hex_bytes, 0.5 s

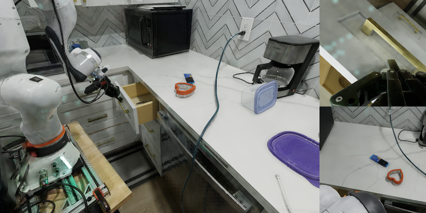R -253 516 828, 56 83 0, -74 50 45, 0. Camera 418, -1 57 82, 100 2 0

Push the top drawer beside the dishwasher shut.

5D46CF9CC95768C6F9FFF
